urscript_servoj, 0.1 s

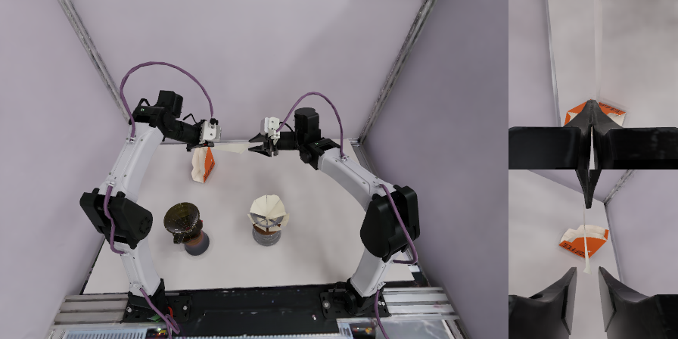R joints 22 103 91 -4 -57 -44, 415 5 307, 17 97 -15, 86 -7 50, 25. L joints -11 112 125 -70 40 84, 440 143 289, 30 -71 -63, -87 7 -49, 0. Camera -118 1 808, 65 0 -76, -2 -100 -1
servoj([0.3827, 1.7932, 1.5845, -0.0779, -0.9925, -0.7624]) # right
rq_move(181) # right
servoj([-0.1903, 1.9534, 2.1827, -1.2213, 0.6990, 1.4594]) # left
rq_move(255) # left

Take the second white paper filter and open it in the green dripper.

servoj([0.3828, 1.7934, 1.5848, -0.0806, -0.9924, -0.7619]) # right
rq_move(255) # right
servoj([-0.1850, 1.9516, 2.1794, -1.2196, 0.6979, 1.4581]) # left
